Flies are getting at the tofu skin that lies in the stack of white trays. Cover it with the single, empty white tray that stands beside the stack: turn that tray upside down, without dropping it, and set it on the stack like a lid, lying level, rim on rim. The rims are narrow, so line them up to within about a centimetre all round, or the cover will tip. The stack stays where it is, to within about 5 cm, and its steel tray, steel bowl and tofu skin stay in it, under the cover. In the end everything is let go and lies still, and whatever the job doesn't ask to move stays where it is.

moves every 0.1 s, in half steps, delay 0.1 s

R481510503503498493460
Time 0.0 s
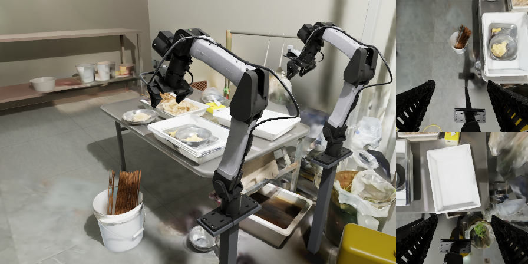C523 R615576593473588539581499559085 L471573485468587538580503561094

R464518509505496487460
R429538514510494476465
R410554524513498469485
R392570527522502462492
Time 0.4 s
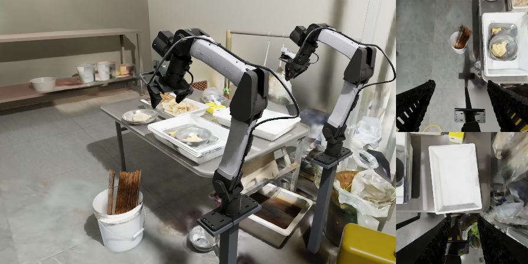C523 R605581592478590539575490566041 L471573485468587538580503561094

R386574531531506456500
R385578526539508458500
R386578525545510460500
R395584518548510461500
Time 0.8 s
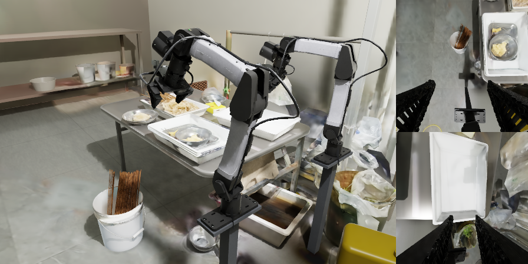C523 R584596592497588548564465568041 L471573485468587538580503561094

R397584514550508462500
R404592508552506463500
R409598506553504466500
R423586507552504474500
